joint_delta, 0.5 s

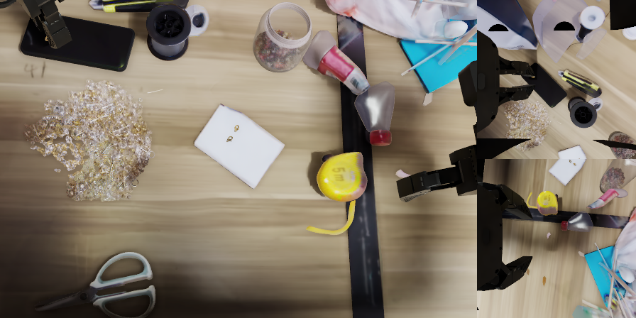R joints -77 -91 87 -110 -136 68 -47, 292 -420 71, -2 1 -100, 9 -100 -1, 100. L joints -99 19 -113 -64 71 69 -32, 541 145 54, 0 0 -100, -82 -58 1, 25. Camera 155 -5 861, 23 -15 -96, -3 -99 14

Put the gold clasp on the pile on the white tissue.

R500500500500500500500499 L509498481518478472480501
